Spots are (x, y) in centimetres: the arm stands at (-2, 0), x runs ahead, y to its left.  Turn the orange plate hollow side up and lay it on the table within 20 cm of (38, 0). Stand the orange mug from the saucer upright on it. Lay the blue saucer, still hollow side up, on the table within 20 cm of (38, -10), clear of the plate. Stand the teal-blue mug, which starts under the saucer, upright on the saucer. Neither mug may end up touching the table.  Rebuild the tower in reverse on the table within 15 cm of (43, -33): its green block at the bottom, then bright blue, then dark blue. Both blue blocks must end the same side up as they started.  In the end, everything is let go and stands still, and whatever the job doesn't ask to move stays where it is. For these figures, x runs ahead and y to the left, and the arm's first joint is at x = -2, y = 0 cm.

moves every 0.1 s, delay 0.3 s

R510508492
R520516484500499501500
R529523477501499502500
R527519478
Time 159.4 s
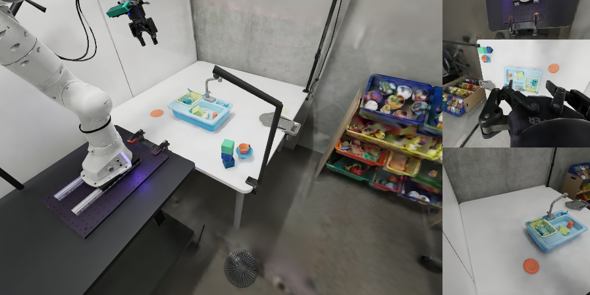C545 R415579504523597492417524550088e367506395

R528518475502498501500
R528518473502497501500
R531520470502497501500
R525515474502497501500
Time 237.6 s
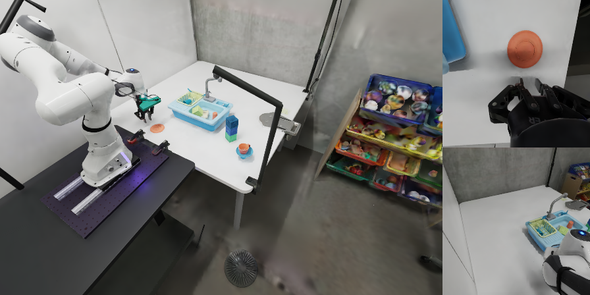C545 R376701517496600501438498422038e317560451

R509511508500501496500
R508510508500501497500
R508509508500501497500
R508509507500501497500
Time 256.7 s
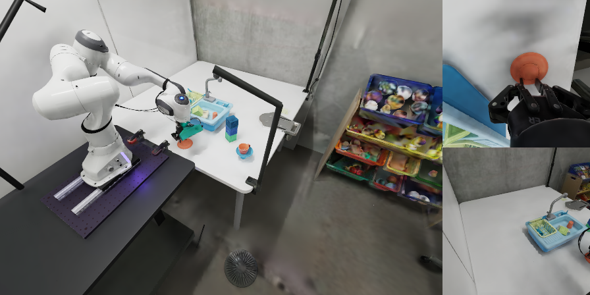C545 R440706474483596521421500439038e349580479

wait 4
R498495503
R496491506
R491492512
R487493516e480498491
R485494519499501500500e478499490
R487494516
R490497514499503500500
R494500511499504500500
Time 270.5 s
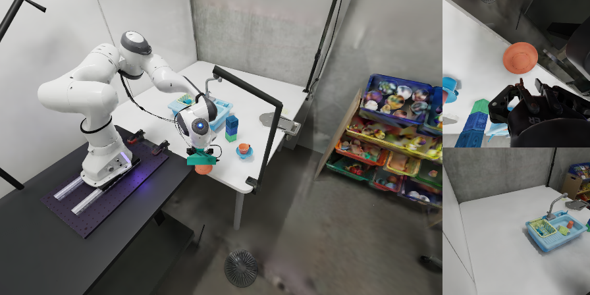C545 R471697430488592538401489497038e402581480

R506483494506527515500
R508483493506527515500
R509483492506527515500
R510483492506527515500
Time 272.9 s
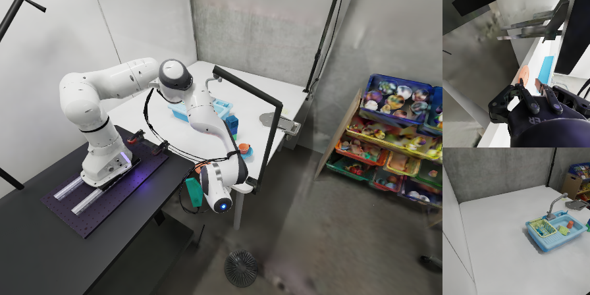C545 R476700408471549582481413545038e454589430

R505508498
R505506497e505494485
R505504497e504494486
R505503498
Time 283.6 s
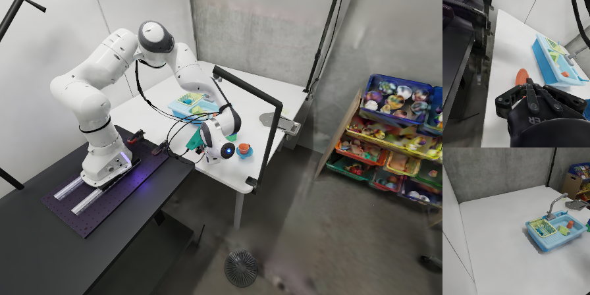C545 R468684450456555571560459569002e435562455

R477489525485518518498
R477489526486518518498
R476489526486518518498
R476490526486518518498
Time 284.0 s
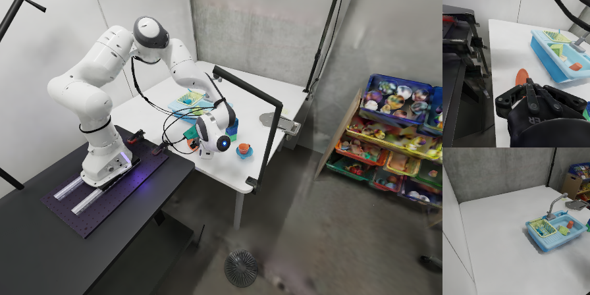C545 R462684456454557568575484564002e429560460

R475490526486518518498
R475491527486518518498
R475490527486518518498
R474490527486518518498
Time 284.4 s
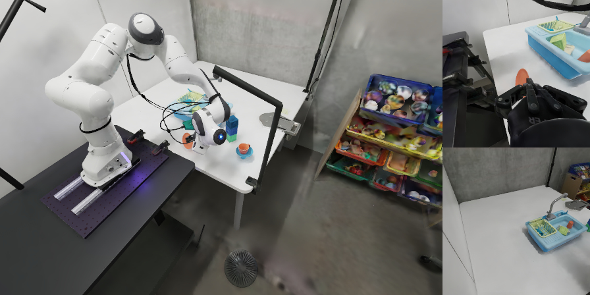C545 R456685462451558565584510554002e423558464

R474490526486518518498
R474491526487518518498
R474491526487518518498
R474491526486518518498
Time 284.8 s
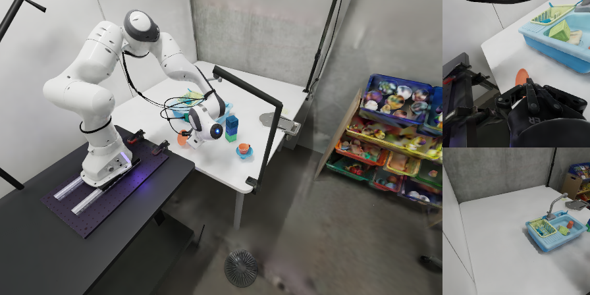C545 R450685469448559562585535539002e418556467

R474491526486518518498
R474491527486518518498
R474492527486518518498
R475495526486518518498
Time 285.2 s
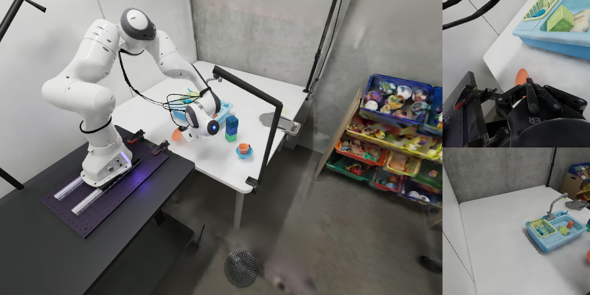C545 R443686476445558560580556520002e413555469

R475498525486518518498
R479504521485518518498
R483509518485518518498
R491516513485518517498
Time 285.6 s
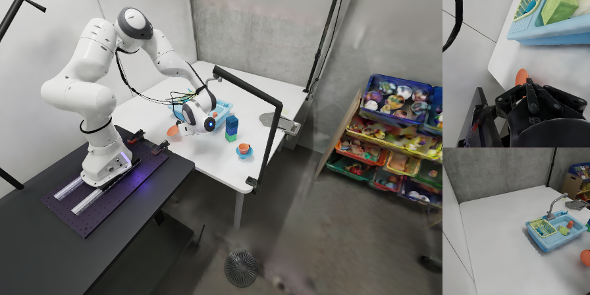C545 R437688483442556559569573498002e410554470

R497520509486517517498
R502517505490513512498
R505518502493510509498
R506517502495509507498
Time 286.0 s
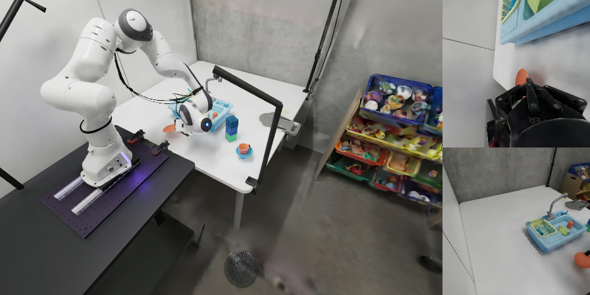C545 R431692488440555559552582476002e409556472

R505515503496508505498
R504511503498506504498
R504509503499504502498
R504507503500504501498
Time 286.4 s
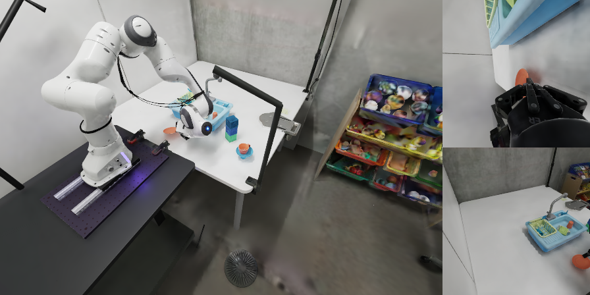C545 R431698488440554559541584465002e411561472

R504507504501503500498
R503507503501503499498
R503507503502503499498
R503505502502503499498
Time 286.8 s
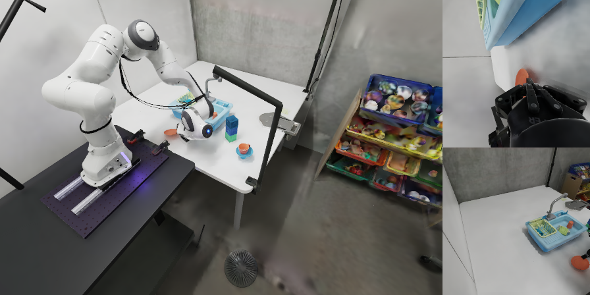C545 R432701488439554558538584462002e412564473

R504503502502503499498
R504500502502503499498
R504498502502503499498
R504497503502503499498
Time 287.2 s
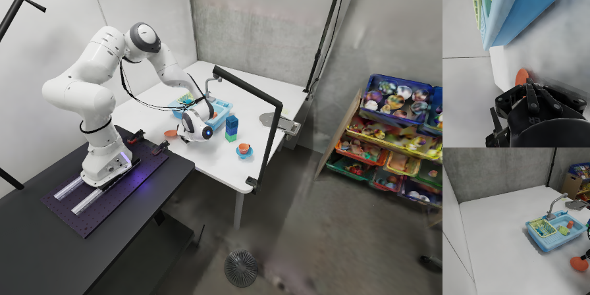C545 R431704488439554559537584461002e413566473

R503497502502502499498
R502497502
R501497501
R500497500
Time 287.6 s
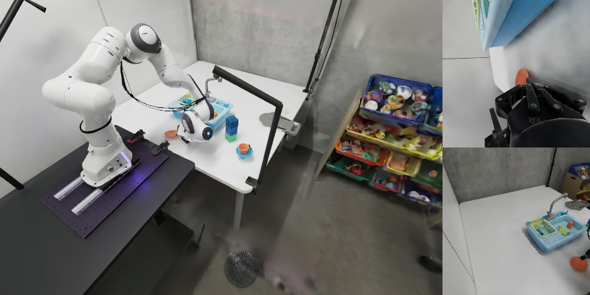C545 R432704488440553559537585461002e413567473

R499497499
R499497499
R499497499
R498497499
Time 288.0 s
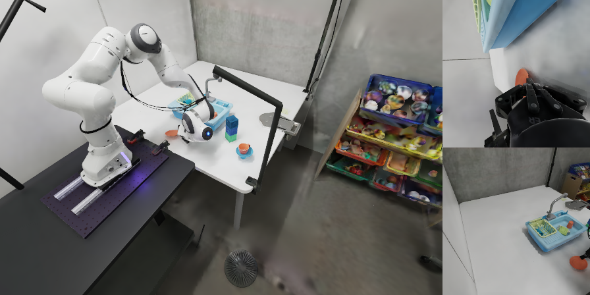C545 R433704489441553560537585461002e414567473

R498498499
R499498499
hold
hold
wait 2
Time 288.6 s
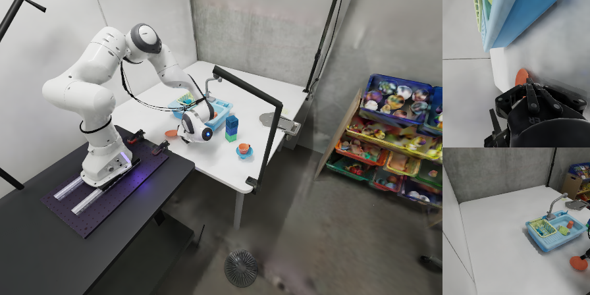C545 R432704488441553561537585462002e414567473

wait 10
R500500500499500500518
R500500500499500500518
R500500500499500500516
R499501500499500500507
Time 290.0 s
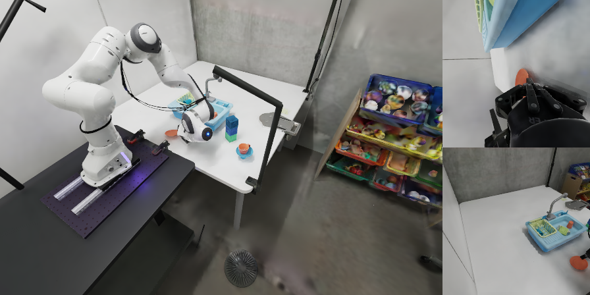C545 R432704489441553561537585462003e414566473

hold
hold
hold
hold
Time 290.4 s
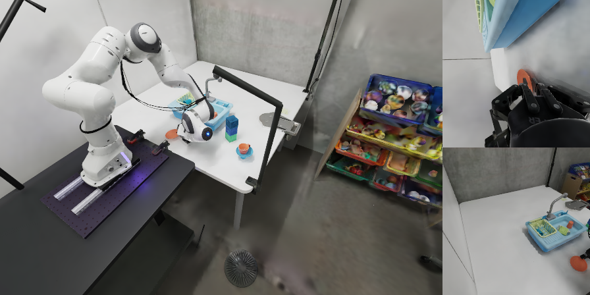C545 R432703489441553561537585462020e414566473

hold
hold
hold
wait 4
R505497496
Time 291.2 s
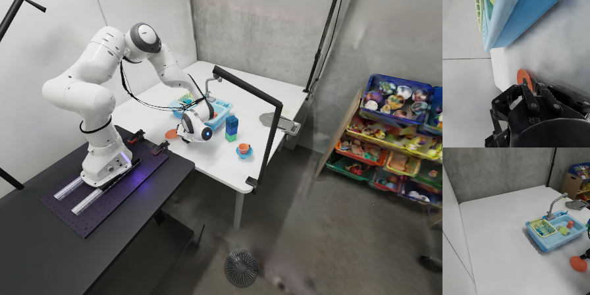C545 R432704489441553561537585462020e413566473

R509493492
R514488487
R516483483
R514477482
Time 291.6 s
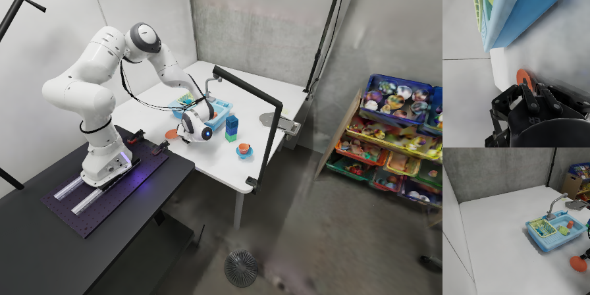C545 R433704488441553560537584461020e413566473

R512472484
R507476489503500503500
R502482494503500503500
R498488497503499503500
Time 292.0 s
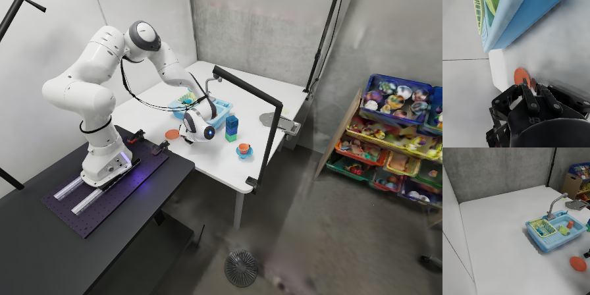C545 R438701484443556560539583460020e414565472

R497492498502499503500
R497493498502499503500
R497493498502499503500
R499494499502499502500
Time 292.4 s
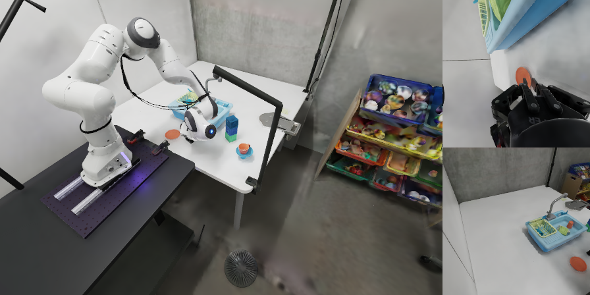C545 R440697482443556560539583459020e415562471

R501495499
R501497500
hold
hold
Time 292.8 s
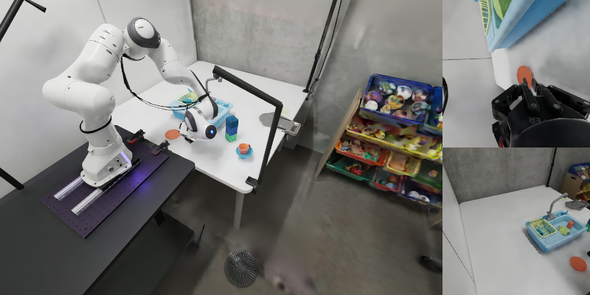C545 R439696482441554560537584460020e415562471

R499502501
R499502501
R499502501
R499502501
